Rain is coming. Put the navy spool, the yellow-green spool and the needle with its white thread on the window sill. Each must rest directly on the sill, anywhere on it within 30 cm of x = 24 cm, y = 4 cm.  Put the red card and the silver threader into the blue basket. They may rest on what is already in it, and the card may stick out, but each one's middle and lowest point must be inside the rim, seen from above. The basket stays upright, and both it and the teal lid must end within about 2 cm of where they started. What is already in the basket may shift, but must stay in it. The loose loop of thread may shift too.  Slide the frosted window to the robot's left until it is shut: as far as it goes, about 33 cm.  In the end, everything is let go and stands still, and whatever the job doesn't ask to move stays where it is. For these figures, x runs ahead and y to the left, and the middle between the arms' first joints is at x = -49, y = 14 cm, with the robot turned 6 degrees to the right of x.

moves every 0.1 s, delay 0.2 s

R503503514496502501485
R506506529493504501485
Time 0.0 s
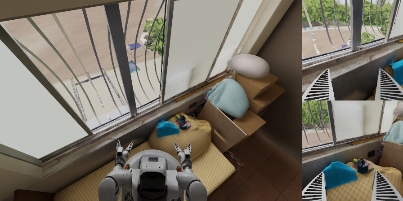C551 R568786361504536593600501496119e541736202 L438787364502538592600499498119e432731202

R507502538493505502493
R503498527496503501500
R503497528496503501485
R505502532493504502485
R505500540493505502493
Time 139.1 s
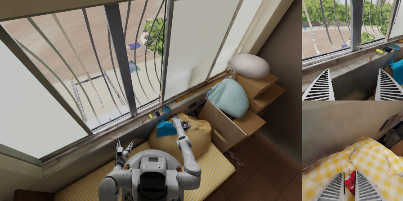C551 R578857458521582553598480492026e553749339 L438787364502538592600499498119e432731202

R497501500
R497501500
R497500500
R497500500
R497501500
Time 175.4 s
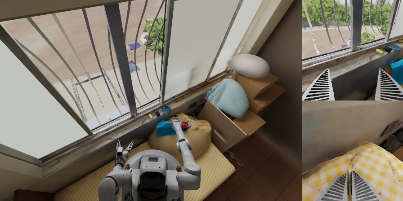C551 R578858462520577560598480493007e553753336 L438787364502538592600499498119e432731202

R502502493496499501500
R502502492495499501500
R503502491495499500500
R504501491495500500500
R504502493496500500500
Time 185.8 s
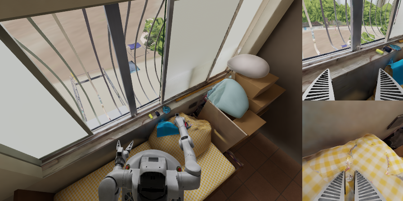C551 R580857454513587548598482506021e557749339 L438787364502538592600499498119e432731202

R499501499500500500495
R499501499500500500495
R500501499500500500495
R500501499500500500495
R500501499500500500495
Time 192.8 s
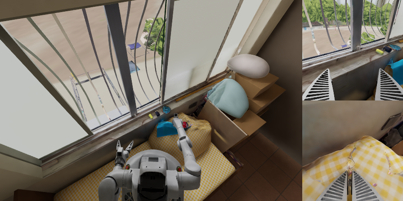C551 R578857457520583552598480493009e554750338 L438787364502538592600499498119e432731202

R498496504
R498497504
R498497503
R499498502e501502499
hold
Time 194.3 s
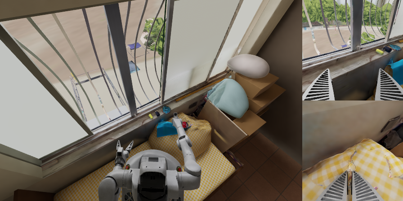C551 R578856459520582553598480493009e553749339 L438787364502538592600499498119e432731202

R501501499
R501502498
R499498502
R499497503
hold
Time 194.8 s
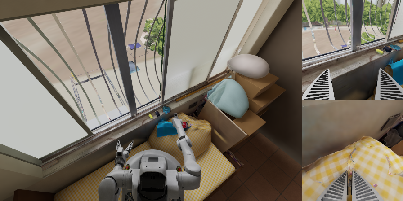C551 R578857458521583552598480493009e553750339 L438787364502538592600499498119e432731202

hold
R501502498500501501500
R500503496500502501500
R500505495
R500507495
R500505497
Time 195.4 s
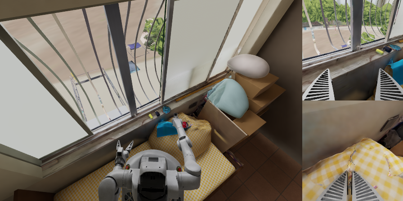C551 R578856459521582553598481492009e554750338 L438787364502538592600499498119e432731202

hold
R500501498500501500500
R501500496499501500500
R503502495498502500500
R505502495499503500500e499498501
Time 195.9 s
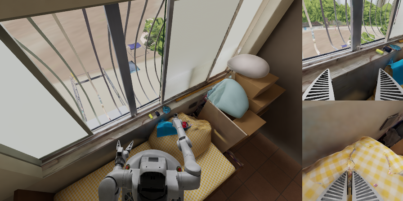C551 R578857458521582553598481490009e553750338 L438787364502538592600499498119e432731202

R505500497500504500500
R504502495500503500500
R502503496
R501503496
R500503497
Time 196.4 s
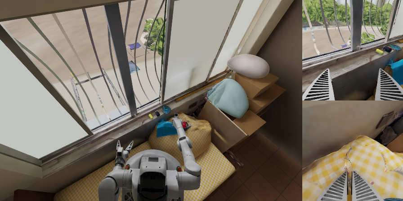C551 R580856457524582552597481486009e553751338 L438787364502538592600499498119e432731202

R500503497
R500502498
hold
hold
hold
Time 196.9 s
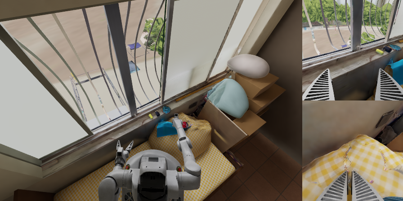C551 R581857456524582551597481486009e554751338 L438787364502538592600499498119e432731202

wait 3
R499497499
R499494500
R501496500e500500500
hold
R495502498498494500507
R495500499496488499507
R500498499495486498511
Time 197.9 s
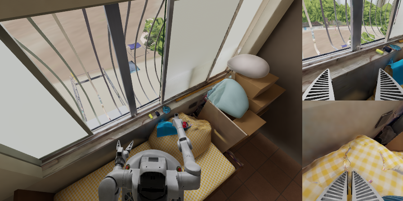C551 R581855456524583551597481485009e554752337 L438787364502538592600499498119e432731202

R502495502496486498509
R502495502496486499512
R502495501496486499509
R502496501498492499505
R502498501
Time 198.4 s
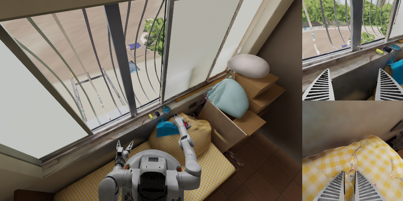C551 R577856455511587548597481513027e558750339 L438787364502538592600499498119e432731202

R502499501
R502499501
R502499501
R502499501
R501499501
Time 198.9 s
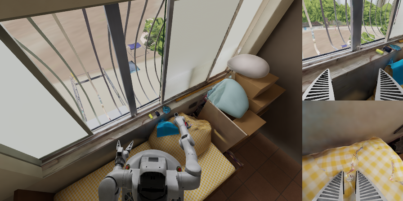C551 R577856455509588547597481517030e559748340 L438787364502538592600499498119e432731202

R501499501
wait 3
R500500500500496501495e508504497
R499501500501492503495e516509493
R500501500501495502500
R499503498
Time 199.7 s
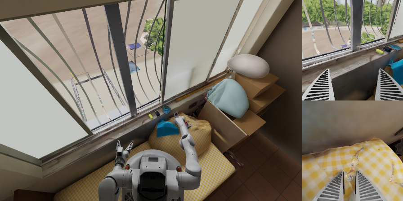C551 R577855455507588548596481521027e560749339 L438787364502538592600499498119e432731202

R497503499
R498504499
R498504499
R496502501
R496502501
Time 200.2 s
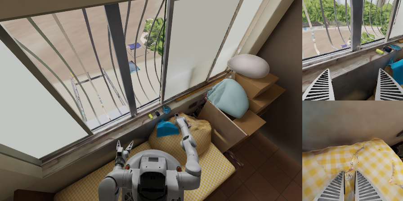C551 R578857455505588548595481524025e562751338 L438787364502538592600499498119e432731202

R496503500
R496503499
R495502499
R495502499
R495502499
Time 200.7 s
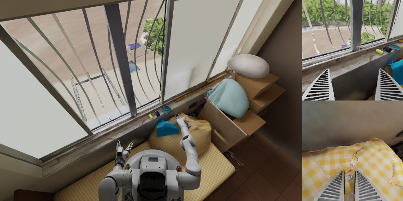C551 R579857455505587549595481523025e561750338 L438787364502538592600499498119e432731202

R495502499
R495502499
R495502499
R495501499
R495501499
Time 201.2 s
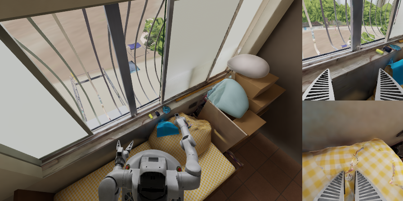C551 R579857455506587548595481523025e561750339 L438787364502538592600499498119e432731202

R496502498
R498502498
R499502498
R499502498
R499501498
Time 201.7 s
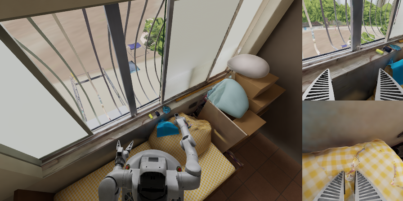C551 R578857456505587549595481524025e561750339 L438787364502538592600499498119e432731202

R500501499
R500501499
hold
hold
hold
hold
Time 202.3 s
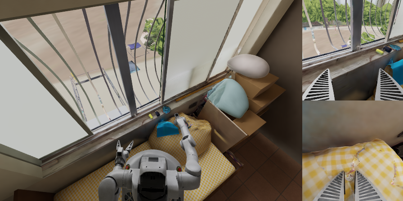C551 R578857455505587549595482524025e561750339 L438787364502538592600499498119e432731202

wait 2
R500501499
R501501500500501500500
R502500500500502500500
R503500501500503500500
R504500501501503500500
R504500501501504499500e496499501
R505501501501504499500e494497502
R504501501500504498500
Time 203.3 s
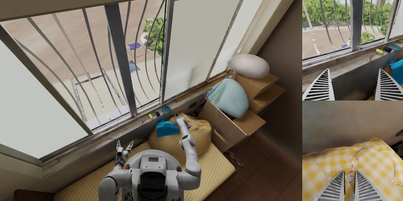C551 R578857456506587549596482520024e560749339 L438787364502538592600499498119e432731202

R503501500
R500500500500500500500
R500500500500500500500
R498500497
R498500497
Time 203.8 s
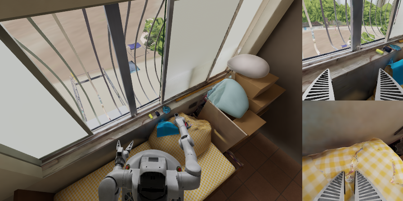C551 R578857456508587549597481518024e558749340 L438787364502538592600499498119e432731202

Re503504497
hold
hold
hold
R501500499500502504500
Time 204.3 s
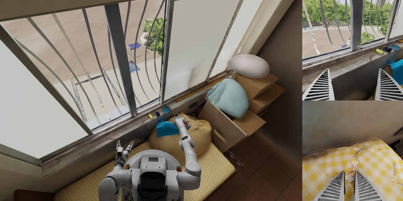C551 R577857456508587549597481518024e559750338 L438787364502538592600499498119e432731202

R501499499500503508500
R501499499499501506500
hold
R502500501
R502501501
R502502500e500502499
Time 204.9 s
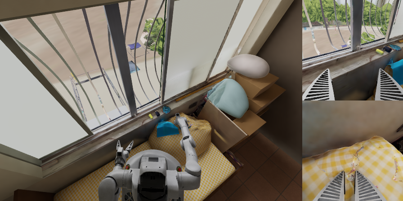C551 R577857455503587549598489515025e560750339 L438787364502538592600499498119e432731202

R502503500e501503498
R502502500
R503502500
R502502499
R502502499e499505497
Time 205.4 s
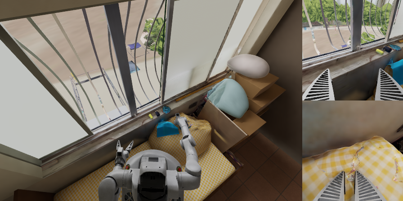C551 R577857455503587549598488516024e560749339 L438787364502538592600499498119e432731202

R502502499
R502502499
R502502499
R502502499
R502502499
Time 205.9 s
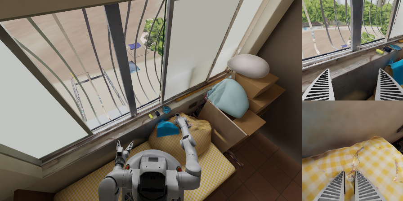C551 R577857456503587549598488516024e560749339 L438787364502538592600499498119e432731202

R502502499e500504497
R502502499e500504497
R503501499e500504497
R502502499e499505497
R502502498
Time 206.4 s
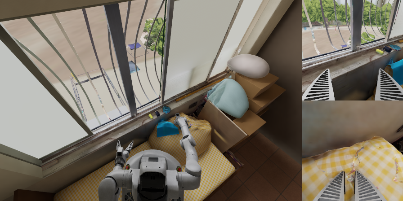C551 R577857456503587549598488515024e560749340 L438787364502538592600499498119e432731202

R503502499e499504497
R502502498
R502502499e498503498
R502502498
R502501499500500499495e503504497
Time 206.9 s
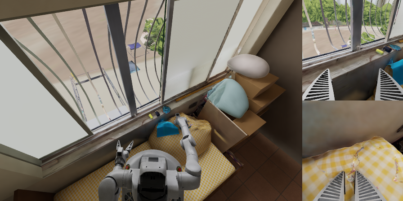C551 R577857456502587549598489515024e561749339 L438787364502538592600499498119e432731202

R502502498500500499495
R502501498
R501502498
R501502498
R501502498
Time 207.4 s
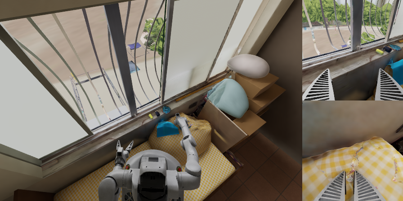C551 R577857456503587549598488515020e562750339 L438787364502538592600499498119e432731202

R501501498
R501501498
R501502498
R501502499
R501502499
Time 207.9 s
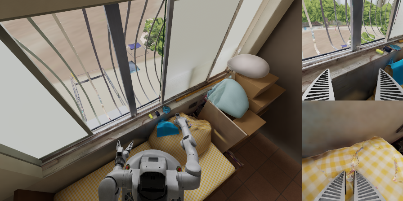C551 R577857456503587549598488515020e562750339 L438787364502538592600499498119e432731202

R501501499
R501501498
R501501498
R501502498
R501502499
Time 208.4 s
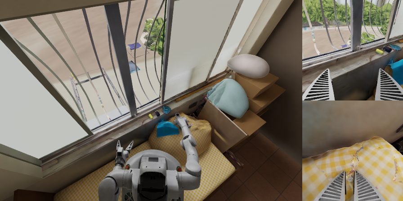C551 R577857456503587549598488515020e562749339 L438787364502538592600499498119e432731202

R501502499
R501501499
R501501499
R501501499
R501501499
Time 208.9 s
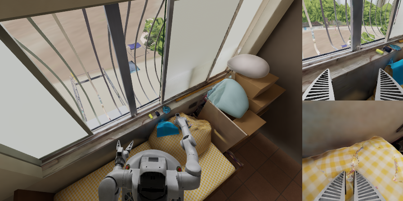C551 R577857456503587549598488515020e561749339 L438787364502538592600499498119e432731202

R501502498
R501502498
R501502499
R501502499
R501501499
R501502498
R501502498
R502502498
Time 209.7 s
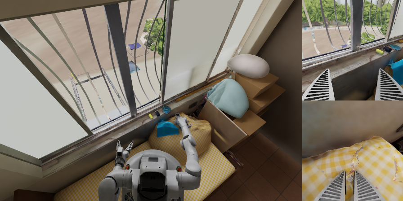C551 R577857456503587549598488515020e561749339 L438787364502538592600499498119e432731202

R502502498
R501502499
R501502499
R501501498
R501502498
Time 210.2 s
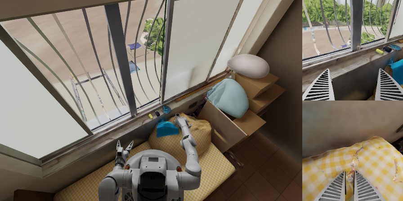C551 R577857456503587549598488515020e562749339 L438787364502538592600499498119e432731202

R502502498
R502502498
R502502498
R501502498
R501502499
R501501499
R501500499
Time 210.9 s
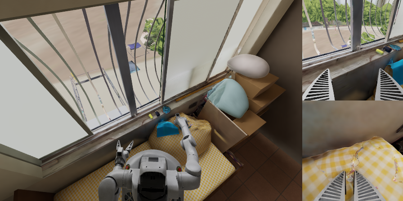C551 R577857456503587549598488515020e562750339 L438787364502538592600499498119e432731202

R501499499
hold
R501499500
R501498500
R501498500
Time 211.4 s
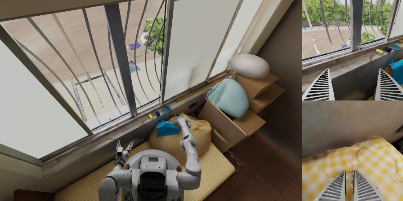C551 R577857455503587549598488516020e562750339 L438787364502538592600499498119e432731202

R502498501
R502498502
R502498502
R501498502
R501498502
R501498502
R501499501
R501499501
hold
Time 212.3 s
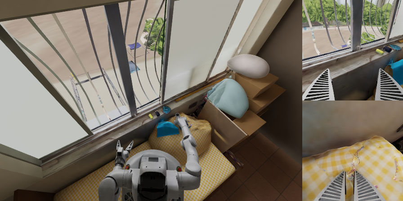C551 R577857455503587549598488515020e562750338 L438787364502538592600499498119e432731202

hold
hold
R499501500500500500505
R499500500500500500505
hold
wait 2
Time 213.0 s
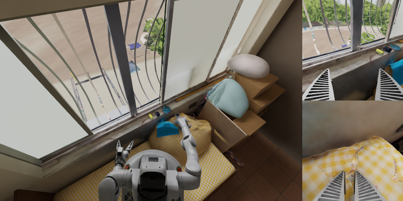C551 R577857455503587549598488515023e562750338 L438787364502538592600499498119e432731202

hold
R501501499
R501502499
R501502500
R500502500
R500503500
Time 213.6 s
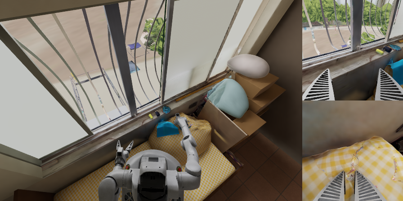C551 R577857455503587549598488515024e562750338 L438787364502538592600499498119e432731202

R500503500
R500503499
R500503499
R500503499
R501503498
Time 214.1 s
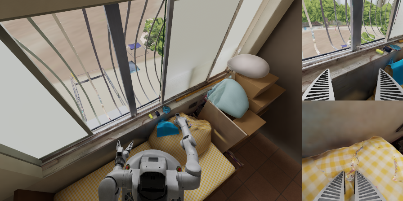C551 R577857455503587549598488515024e562749339 L438787364502538592600499498119e432731202

R501503498
R500503498
R500503498
R501503498
R501502498
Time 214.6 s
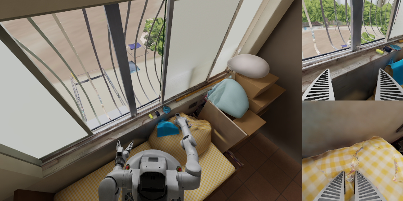C551 R577857456503587549598488515024e562750339 L438787364502538592600499498119e432731202

R501502498
R500503498
R500503497
R501503497
R501502497500500500495
R500502498499500500495
R500502497499500500495e499499501
R499502497e501501499
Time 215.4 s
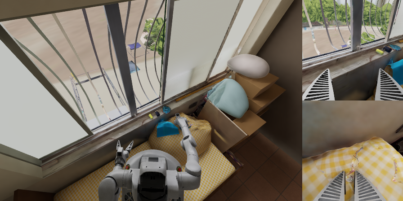C551 R578857456503587550598488515021e562750338 L438787364502538592600499498119e432731202

R499502497
R499502498
R499502498
R499502498
R499502498
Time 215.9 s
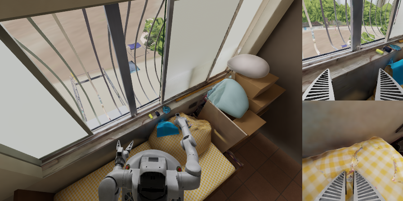C551 R578857456503587550598488515018e562750339 L438787364502538592600499498119e432731202

R499502498
R499502498
R499502498
R499502498
R499502498
R499502498
R499502498
R499502498
R499502498
R499502498
R499500498
R499499498
R499499498499496498508
